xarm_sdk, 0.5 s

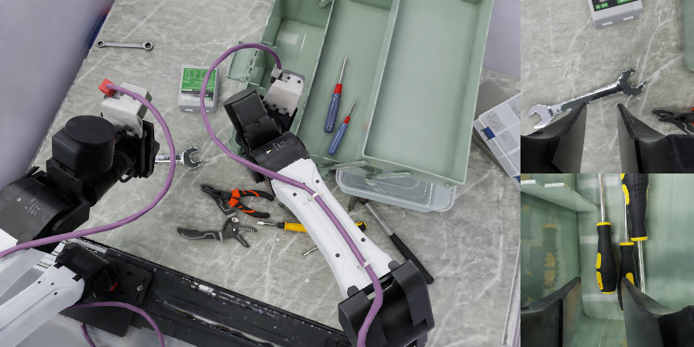R 400 84 77, 65 13 -75, 4 -99 -14, 38. L 272 270 162, 75 2 -66, 2 -100 0, 30. Camera 160 16 763, 20 6 -98, 33 -95 1
right.set_servo_cartesian([399.9, 84.0, 76.7, -169.3, -40.5, -4.7])
right.set_gripper_position(363)
left.set_servo_cartesian([271.9, 270.0, 162.0, -179.8, -49.0, 1.1])
left.set_gripper_position(283)

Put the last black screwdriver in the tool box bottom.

right.set_servo_cartesian([369.5, 70.7, 161.7, -168.3, -41.6, -5.1])
left.set_servo_cartesian([272.1, 269.9, 162.3, -179.8, -49.0, 1.1])
left.set_gripper_position(286)
